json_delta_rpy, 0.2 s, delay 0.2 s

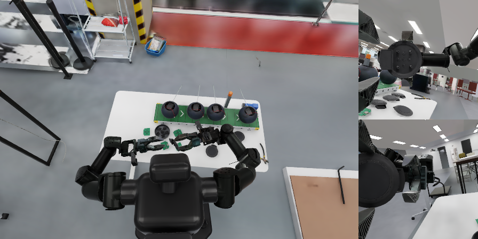R 316 -14 219, -22 97 -14, -20 -18 -96, 89. L 347 44 203, 11 -99 11, -22 -13 -97, 59. Camera -147 -27 1395, 48 -2 -88, -2 -100 1

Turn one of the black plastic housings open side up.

{"right": {"grip": 0.82}, "left": {"position": {"x": 3.1, "y": -16.8, "z": 2.4}, "rotation": {"roll": 0.1, "pitch": 0.5, "yaw": -0.2}}}
